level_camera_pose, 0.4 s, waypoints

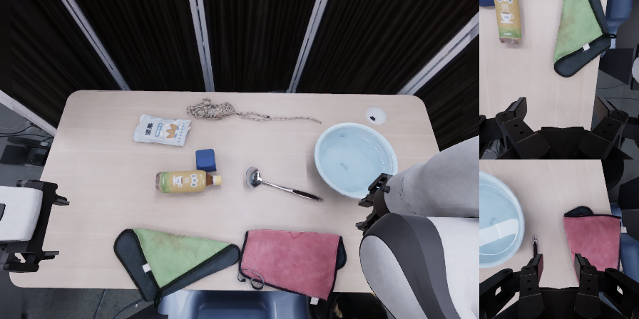R 270 518 81, 2 100 1, -29 2 -96, 40. L -344 475 49, -1 100 2, 4 2 -100, 85. Camera 793, 0 93 37, 100 -1 0
R568629270502600501471502404040 L414619262499600502504502400085

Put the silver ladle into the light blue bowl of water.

R543659299501600500472500404040
